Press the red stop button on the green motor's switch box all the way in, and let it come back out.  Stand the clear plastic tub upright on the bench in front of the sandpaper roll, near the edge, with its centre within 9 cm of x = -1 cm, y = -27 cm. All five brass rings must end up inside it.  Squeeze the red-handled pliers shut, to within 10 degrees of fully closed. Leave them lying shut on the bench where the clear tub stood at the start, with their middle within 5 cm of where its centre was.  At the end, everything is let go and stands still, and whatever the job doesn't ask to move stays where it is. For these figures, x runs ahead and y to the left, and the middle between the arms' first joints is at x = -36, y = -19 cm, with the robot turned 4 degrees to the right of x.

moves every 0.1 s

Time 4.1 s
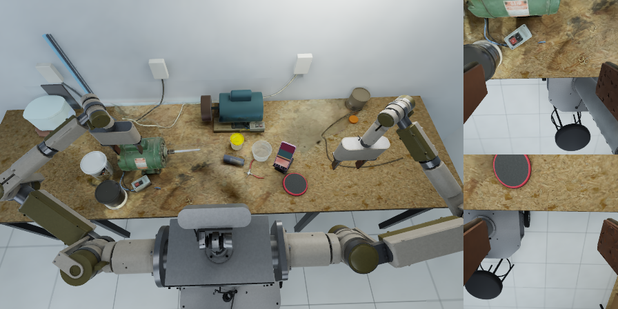C562 R607725357499600501600501504084 L397725375502600500600498502084

L499506502500498500500
R498500498 L497523508500495499500
R498500498 L492544513499490498500
L487564514499485498500
L483577510499483499500
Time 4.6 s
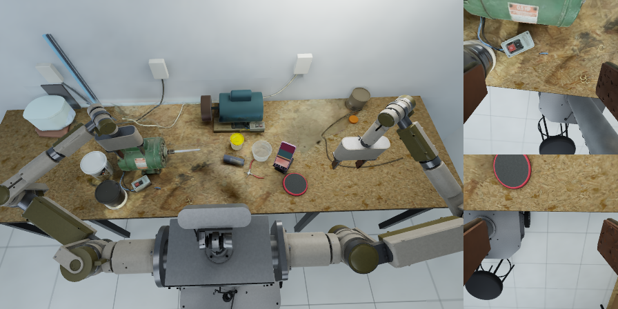C562 R607725358499600501600501504084 L393742380503600501598497518084

L479587503498482499500
L475590496498481500500
L474585487498483502500
L475578480499486502500
L479566478499488502500
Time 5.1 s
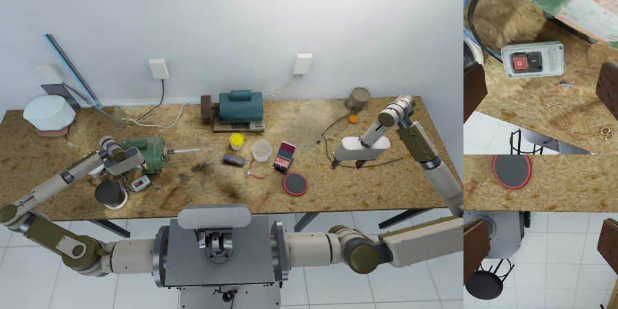C562 R607725358499600501600501504084 L379789376501600501585499552084

L483549479499491502500
L490529486499496501500
L497511494
L501503499
hold
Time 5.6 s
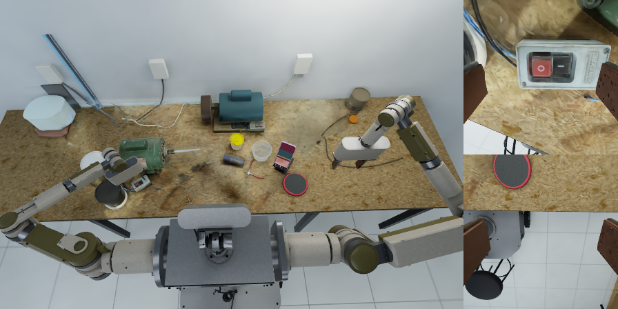C562 R607725358499600501600501504084 L376800371499600500582501557084

hold
hold
L501502501500501499460
L500504500500501499460
L500504500500500500460
L500504500500500500460
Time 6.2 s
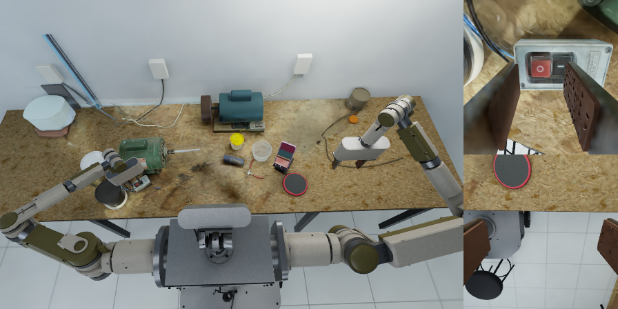C562 R607725358499600501600501504084 L376801371500600500582500557024

L500504500500501500467
L500503500500501500484
L500503500
L500503500
L500502500
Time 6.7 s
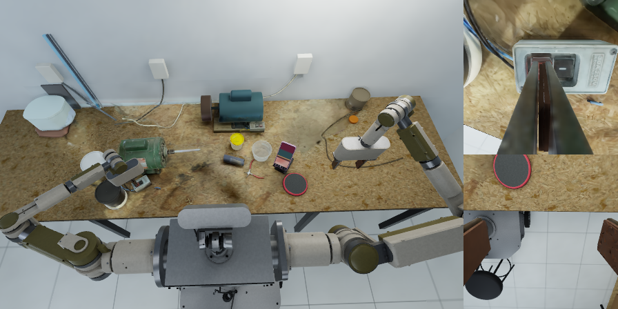C562 R607725358499600501600501504084 L376803371499600500582501557000

L500502500
L501503500
L501503500
L500502500
L500503500
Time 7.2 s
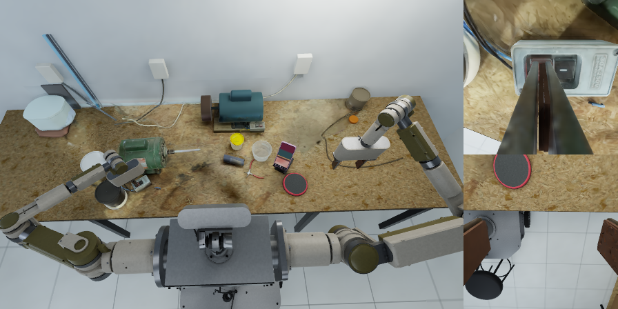C562 R607725358499600501600501504084 L376804371499600500583501557000

L500503500500501500500
L500502500
L500502500
hold
hold
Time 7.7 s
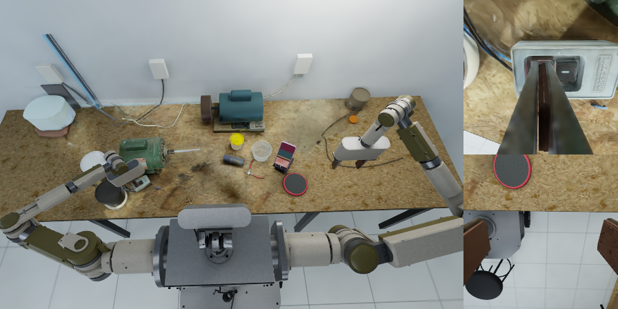C562 R607725358499600501600501504084 L376805371499600500583501556000

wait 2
L500501501
L500502501
L500503500
L500503500
L500502500
L500502500
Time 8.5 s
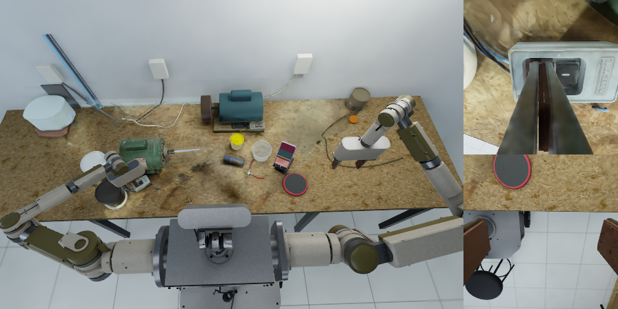C562 R607725358499600501600501504084 L376806371499600500583501556000

L500503500
L500502501
hold
L500501500
L500502500
hold
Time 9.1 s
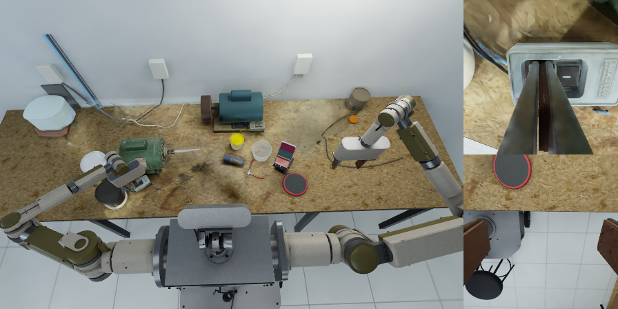C562 R607725358499600501600501504084 L376807371499600500583501556000

hold
L500501500
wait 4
L500494500
L500488500
L500487500
L500493501
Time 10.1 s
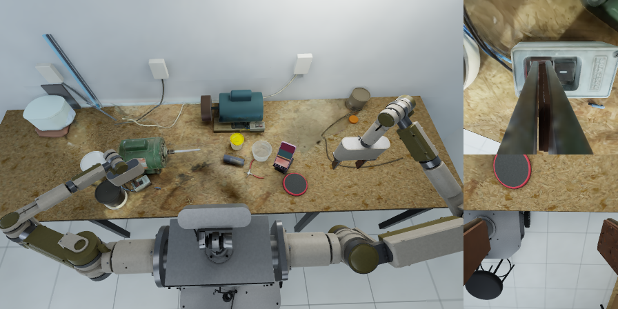C562 R607725358499600501600501504084 L376804371499600500583500556000

hold
hold
hold
L505499499499504500500
L518496496498514499500
L533492492497525498500
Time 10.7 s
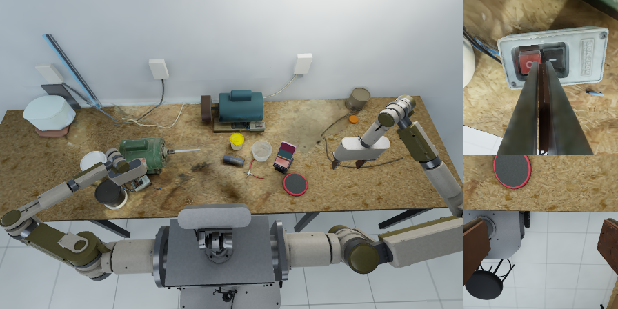C562 R607725358499600501600501504084 L378803371500600498588501548000

L540489489496531499500
L540489488496531499500
L534490489497528499500
L521493492498518499500
L509497497499506499500
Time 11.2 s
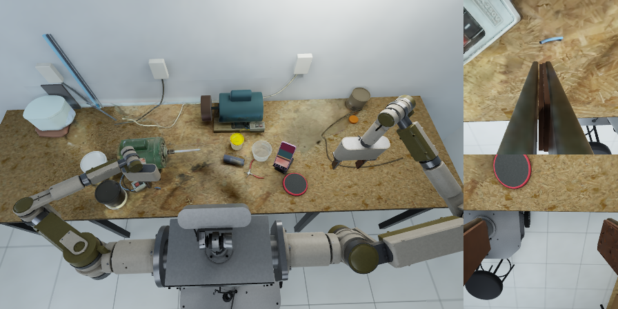C562 R607725358499600501600501504084 L396798366500600492600500499000

L502499500
hold
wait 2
R499501504500498500500
R494504515500494499500
R486509529501489497500
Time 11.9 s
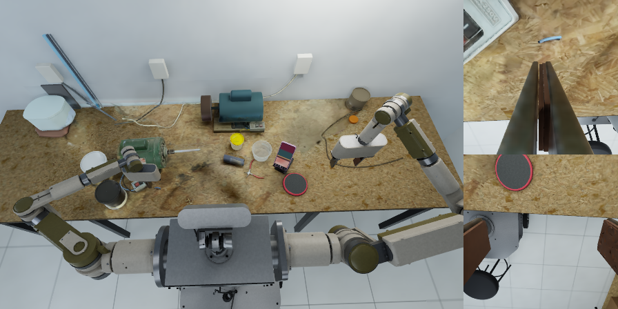C562 R605726362500600501599500511084 L397797366500600492600500498000

R477516541501483496500
R468523549501477495500
R458530553501473495500
R447538555500470495500
R437547552500468495500
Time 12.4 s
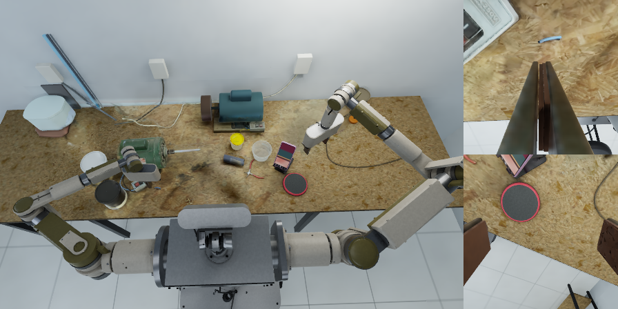C562 R583741389507600507583491556084 L397797366500600492600500498000

R429552545500467496500
R424555535500468498500
R423555524500469499500
R427550514500472499500
R436543507500476500500
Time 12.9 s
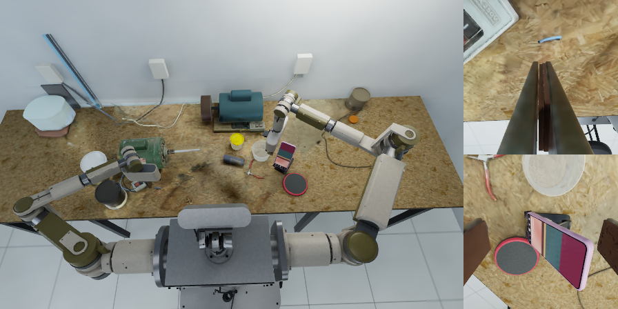C562 R544767404505599512539487591084 L397797366500600492600500498000

R451532502500482500500
R471519500500490500500
R489508499499497500500
R498502499
hold
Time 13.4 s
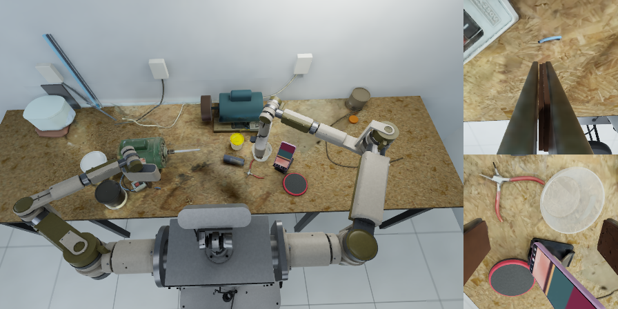C562 R533774404503599512527487595084 L397797366500600492600500498000

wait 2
R500519504
R499562511
R502594509
R502582500
R502536496
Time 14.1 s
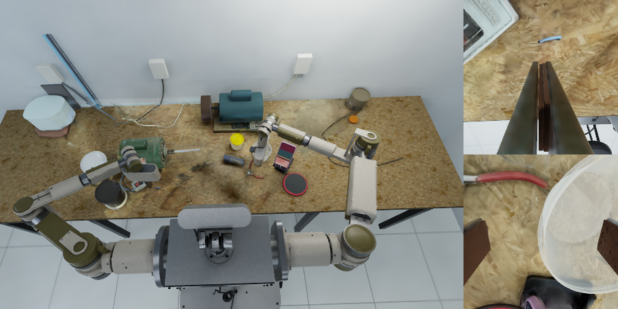C562 R534806407504599512528488595084 L397797366500600492600500498000

R500508498
hold
hold
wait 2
R500500500500500500460
R500500500500500500460
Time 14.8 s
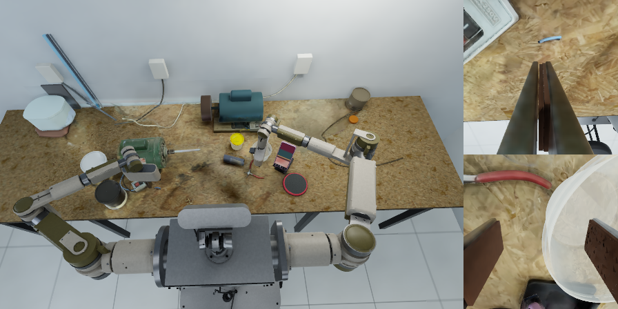C562 R534807407504599512528488595063 L397797366500600492600500498000

R500500500500500500460
R500500499500500500460
R501500500500500500467
R500500500500500500484
hold
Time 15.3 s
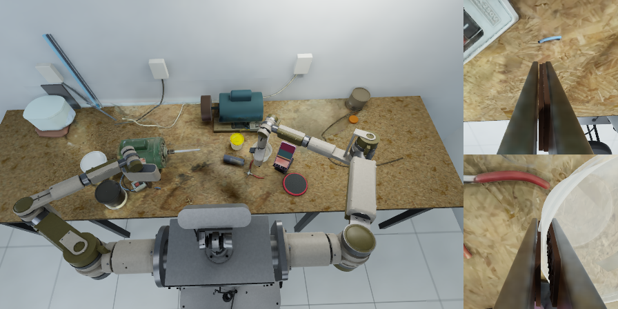C562 R534806408504599512527487595004 L397797366500600492600500498000

hold
hold
R504496500
R508491500
R509488501
R506492502
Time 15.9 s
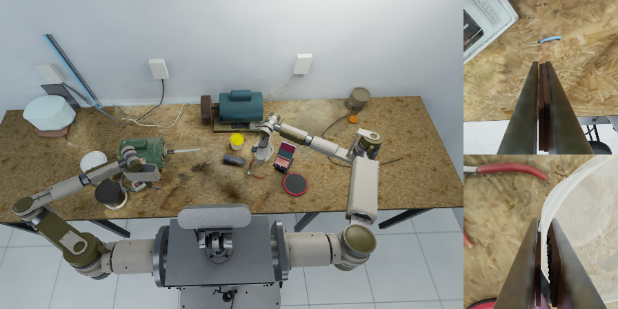C562 R536803407504599512527488595004 L397797366500600492600500498000

R502497501
hold
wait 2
R491493493
R468474474500500502497
R450456452
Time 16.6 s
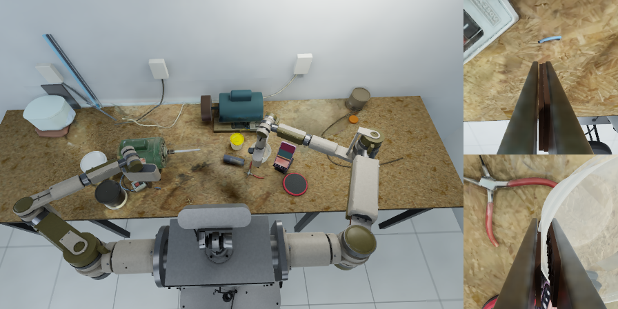C562 R529796399502599511529488595004 L397797366500600492600500498000

R449451439
R461457441501498499497
R478472459
R492490484
R499498498
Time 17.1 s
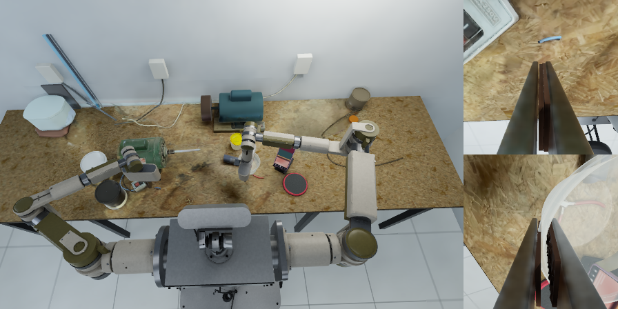C562 R515781378502599512526488596003 L397797366500600492600500498000

hold
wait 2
R495509494500500499497
R483530479500500498497
R469548460
R461553447
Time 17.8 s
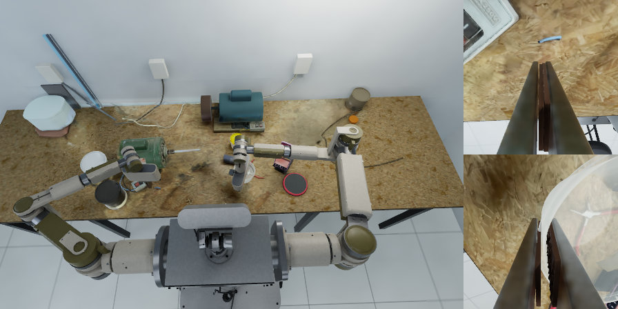C562 R507795368505599513528486595003 L397797366500600492600500498000

R460545445
R470528460499499502497
R486511482
R498502496
hold
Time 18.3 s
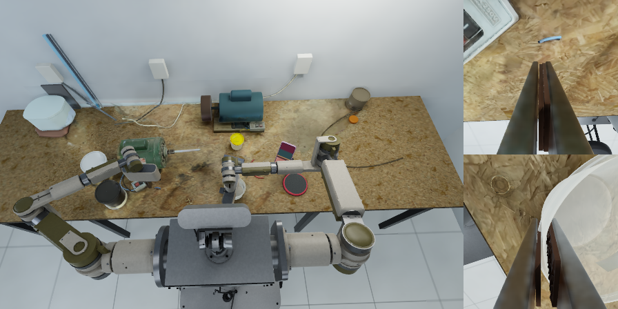C562 R498805354503599512526488596003 L397797366500600492600500498000

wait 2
R500501500 L500500500500500500534
R500502500 L500500500500500500534
R500503500 L500500500500500500517
R500503500
R500502500
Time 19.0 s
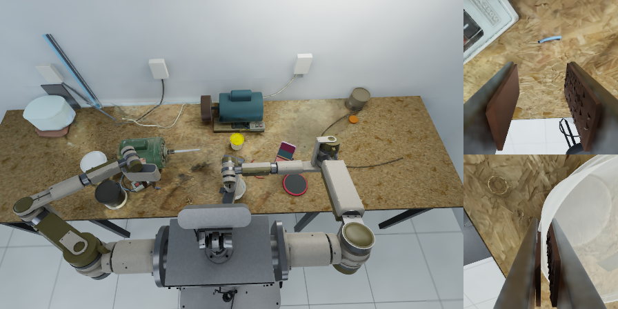C562 R498805354503599512527488596003 L397797366500600492600500498034

R500502500
R500503500
R500503500
R500502500
hold
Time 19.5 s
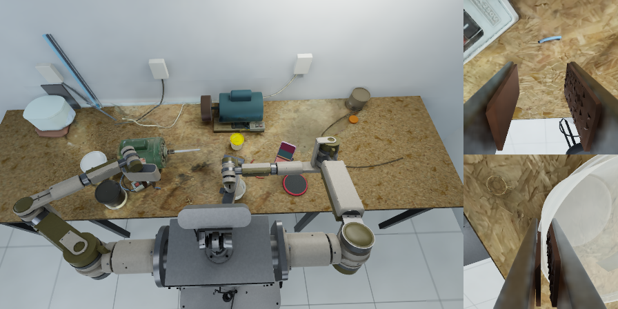C562 R498806354503599512527487596003 L397797366500600492600500498034

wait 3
R500500500500500500525
R500500500500500500525
R500494499500500500510
R500488498
R499486499
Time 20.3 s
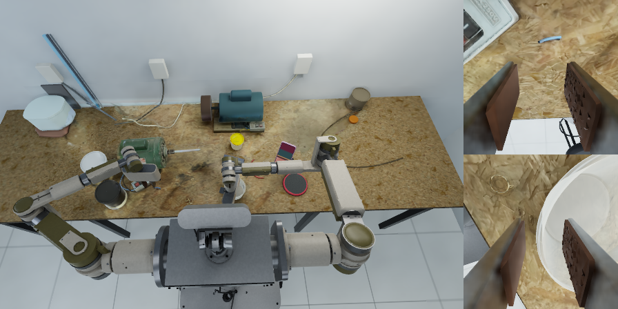C562 R498804354503599512527488596028 L397797366500600492600500498034

R499486499
R499485499
R499485499
R500485499
R500490499
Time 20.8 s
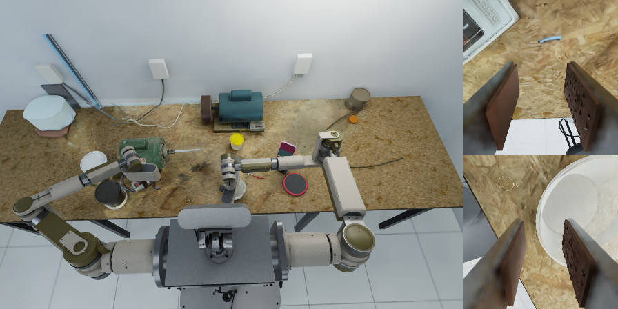C562 R498797353503599512527488595027 L397797366500600492600500498034

R500496500
hold
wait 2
R507500509499502499500
R526498529497506499500
R547494549495511500500
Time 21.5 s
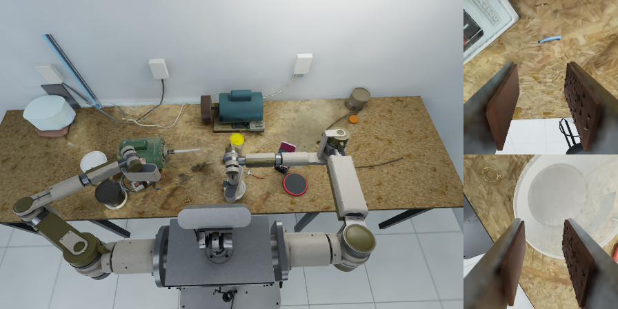C562 R502796357504600509530490595027 L397797366500600492600500498034

R557488557495514502500
R553485553496513504500
R538487536498509503500
R517494515500504501500
R503499503
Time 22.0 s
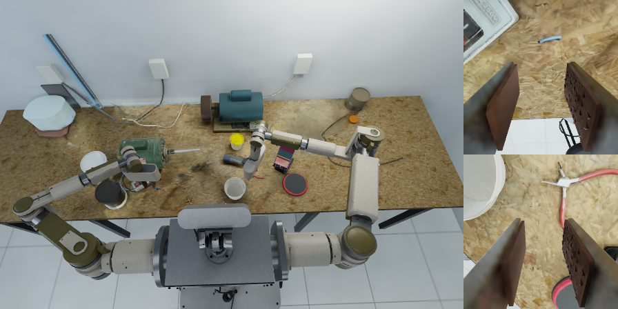C562 R523790380501600503547497588027 L397797366500600492600500498034

hold
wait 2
R504523508499502501500
R517568521498505501500
R524581518497505500500
R515544504497503500500
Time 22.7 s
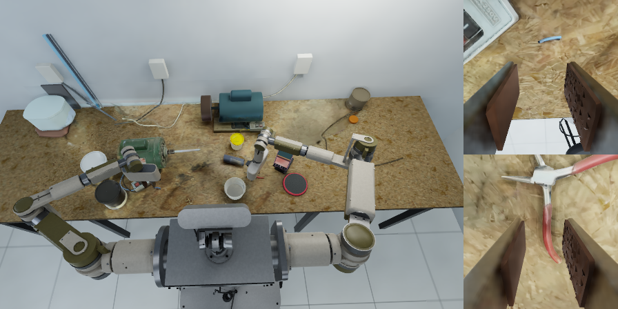C562 R529813386500600501551499586027 L397797366500600492600500498034

R504510498
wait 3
R500502501
R500503501
R499503500
R500503500
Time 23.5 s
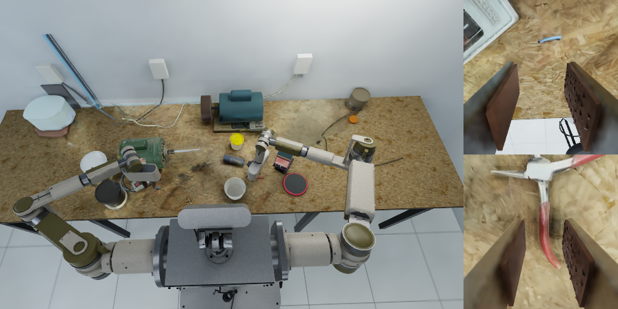C562 R529814387500600500552500586027 L397797366500600492600500498034

R500503500
R500502500
R499502500
R500503500
R500503500
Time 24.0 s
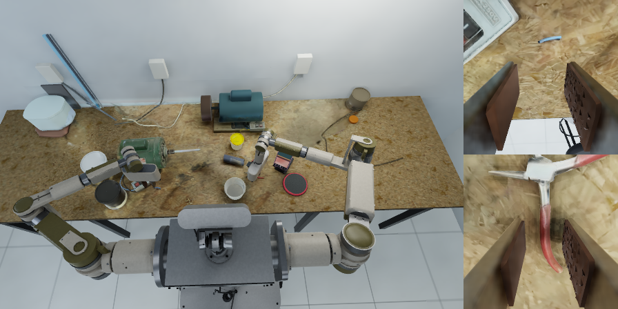C562 R529816387500600500552500586027 L397797366500600492600500498034

R499502500
R499502500
R500503500
R500503500
R500502500
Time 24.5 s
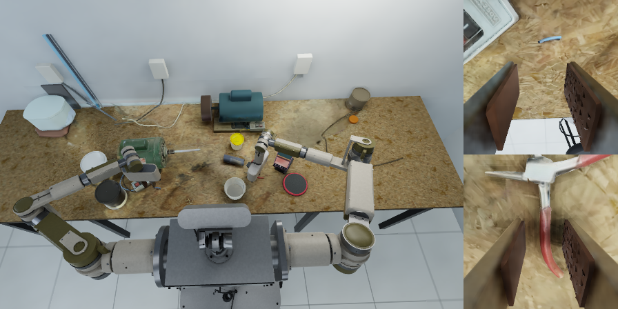C562 R529817387500600500552500586027 L397797366500600492600500498034

hold
hold
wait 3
R500500500501500500472
R500500500500500500472
R500500500500500500491
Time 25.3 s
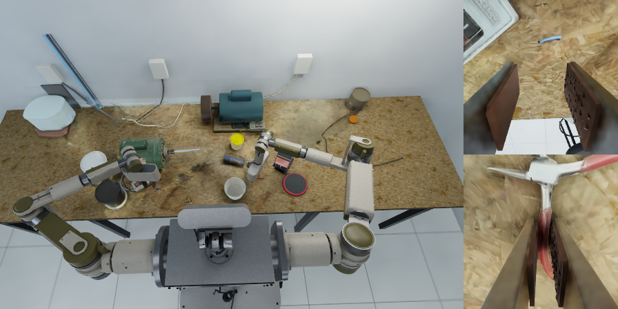C562 R529817387500600501551499586009 L397797366500600492600500498034

R499500500500500500491
R500500500500500500491
R502500500
R504500499
R504500499
R504500499
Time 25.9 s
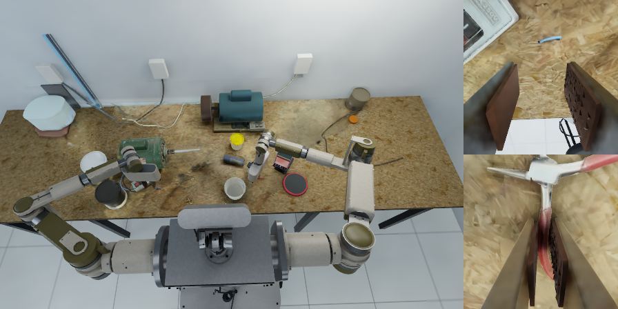C562 R530817386500600501551500586009 L397797366500600492600500498034

R504500500
R503499500
R503500499
R503500499
R503500500
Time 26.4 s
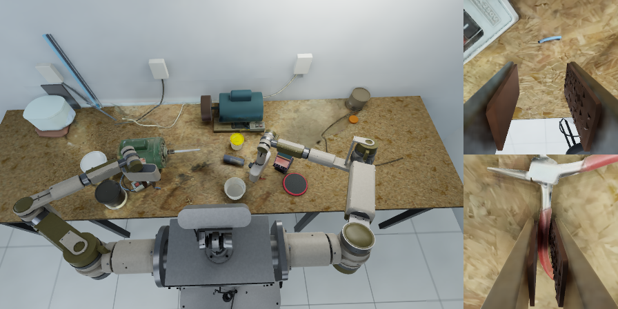C562 R531817386500600501551500586009 L397797366500600492600500498034

R502499500
R502499500
R502500500
R503500499
R503500500
